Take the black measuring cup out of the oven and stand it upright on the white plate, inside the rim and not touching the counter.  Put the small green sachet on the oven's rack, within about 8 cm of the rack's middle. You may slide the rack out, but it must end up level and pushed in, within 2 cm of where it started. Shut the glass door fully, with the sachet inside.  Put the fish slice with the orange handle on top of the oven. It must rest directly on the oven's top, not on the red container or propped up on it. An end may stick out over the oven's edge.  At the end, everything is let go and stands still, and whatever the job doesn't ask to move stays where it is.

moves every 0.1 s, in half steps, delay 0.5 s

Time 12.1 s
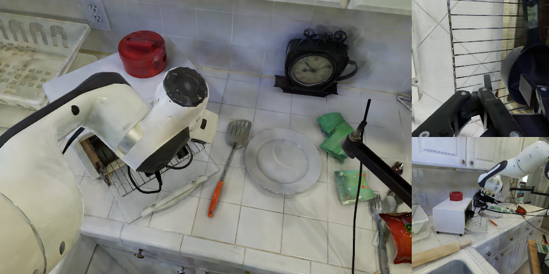C556 R469670359477592531448461576040e448570233

R502502514508500499500
R503502512508500499460
R501502511508500499460
R501502508506500499462
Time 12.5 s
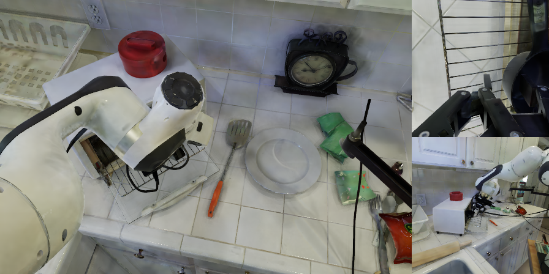C556 R467676361477592530449462577040e447572237

R502502507506500499471
R502502507506500499480
R502502504506500499489
R508482493503498500495
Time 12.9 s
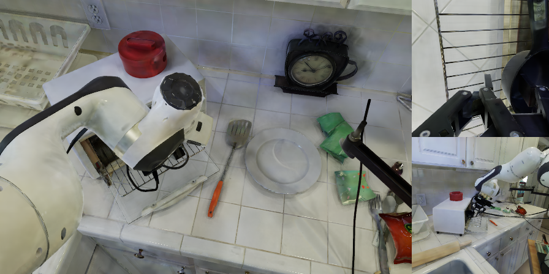C556 R467676362477592531449461577029e446573237

R512460482501498498495
R527452457498490499495
R539454432494482498495
R538466418492478501495
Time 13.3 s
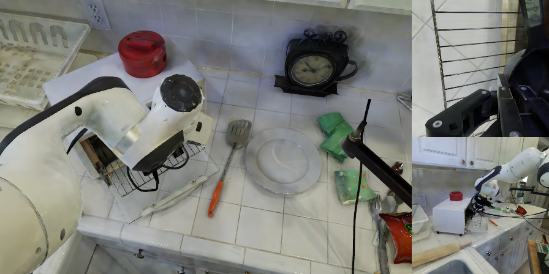C556 R467676363477591533449460576005e446573237

R542478408488474503495
R546486404488470503495
R549490403488468503495
R558498421488466503495
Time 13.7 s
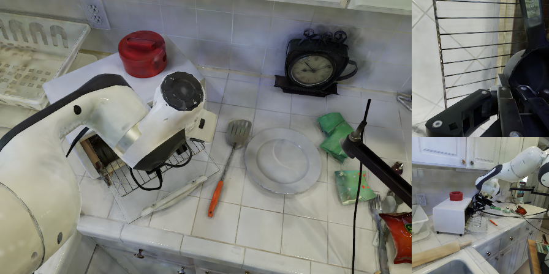C556 R472671362480592535446460574005e446572235

R566504437488464503495
R572508452488464503495
R578510476490466503495
R579512494490468503495
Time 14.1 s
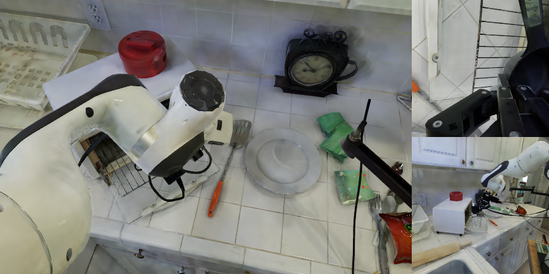C556 R481668352480593530436464568005e450568231

R577510510493468502495
R577508518492468501495
R579506520493470499495
R581508521491470498495
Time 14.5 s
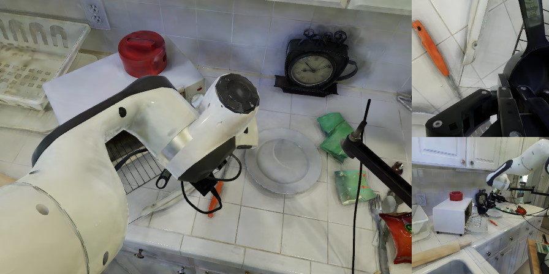C556 R493670346478595523425468558005e457565233

R585512519489470494495
R587518519488470493495
R587520519488470490495
R590522518488470490495
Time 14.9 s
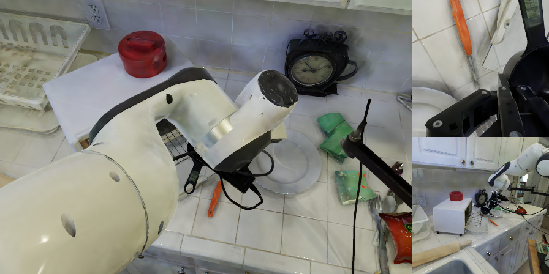C556 R506673349475595519418469547005e464567242

R590524518488470490495
R590522518486472492495
R592522520486474492495
R592520520488474493495
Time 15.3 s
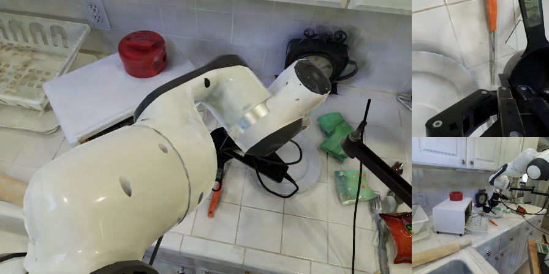C556 R519675353474595515411470535005e470571252

R592520520488474493495
R584520516488480493495
R574518513489484494495
R560516512488488496495
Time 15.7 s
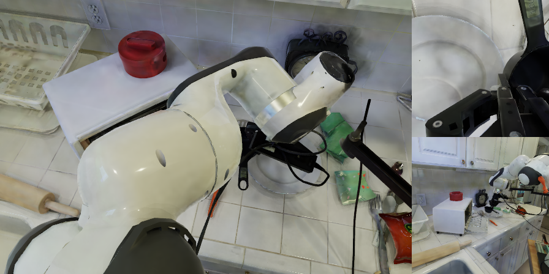C556 R533678357475596511407473524005e476579261

R547512509490492497495
R535506507491494498495
R523502503491494498495
R517500501493496499495
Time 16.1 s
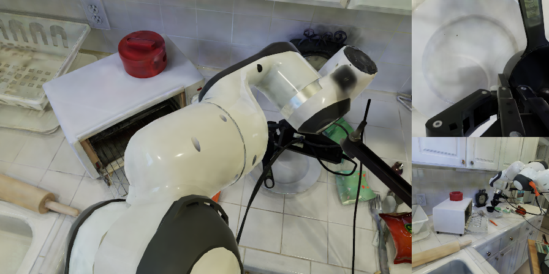C556 R546682361477597508404476515005e483586269

R513498500493498499495
R514500498493498502495
R514500498493498502495
R514500498493498502495
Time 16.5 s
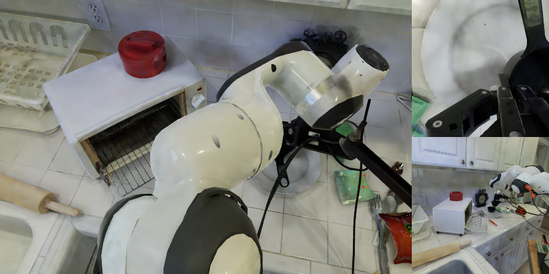C556 R553684362479598506403478512005e488591273

R514500498494498501495
R507498498494500501495
R500496497
R495494496495500503495
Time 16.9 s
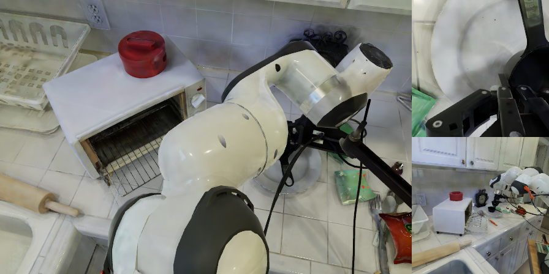C556 R556685363479598505403479512005e491593274

R493494497495500503495
R494494495
R495494496
R498496496
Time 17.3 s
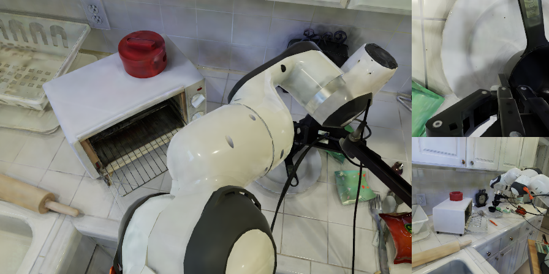C556 R558686364480598505403479511005e493595275

hold
hold
hold
hold
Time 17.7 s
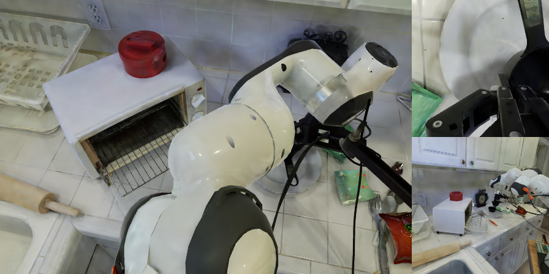C556 R558685363478597503403478511005e493595275

hold
hold
hold
hold
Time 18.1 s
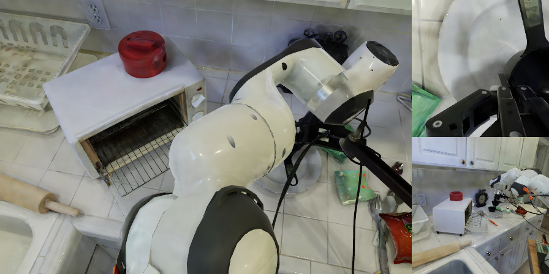C556 R557685363477597503403477512005e493596275

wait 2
R502516494
R506530487
R507536488
R506540489
R505530494
R504520501
R505512504506498499495
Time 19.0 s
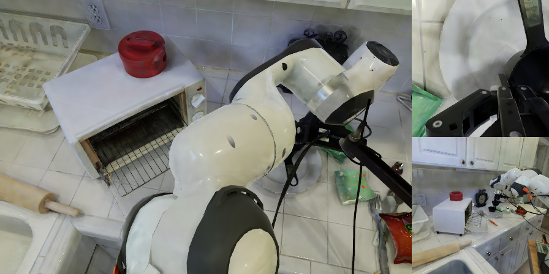C556 R558686363478597502403478512005e493596275

R503508505508498499495
R503506505508498499525
R503508505508498499525
R502508504507498501524
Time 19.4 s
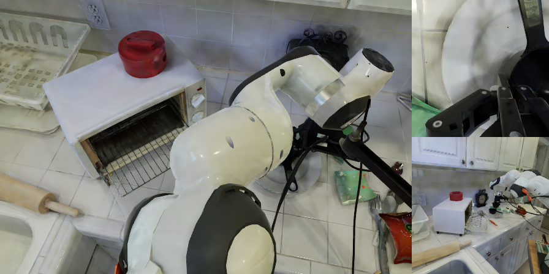C556 R558691361478598499403478513005e493598276

R502508504507498501516
R506486505507498501508
R510464503507498501500
R533444491505496497540
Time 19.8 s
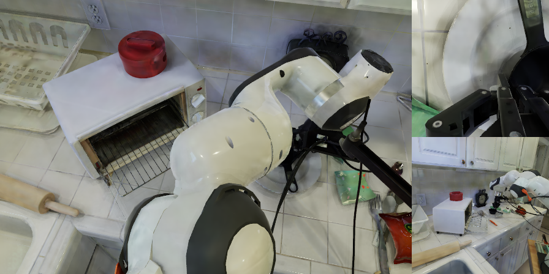C556 R558691361478598499403479513014e493598276

R550426479504494495540
R563444463501490493540
R570470451499488492540
R567494448497488490539
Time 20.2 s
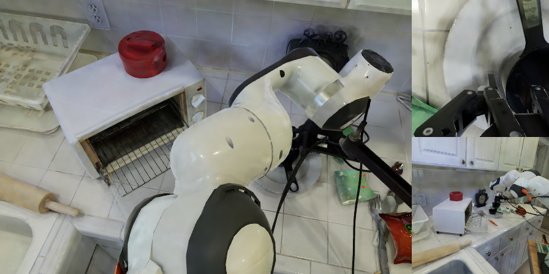C556 R559690361479598500403479513030e493598276

R567510446497486490530
R572516445497486488522
R571518449496486486513
R567518454496488486505
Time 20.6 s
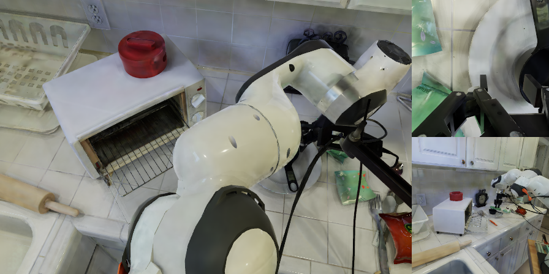C556 R569682358485599500402485511057e495596275

R561518462497490488500
R555516467499490489500
R545514472499490489500
R537510476499492492500
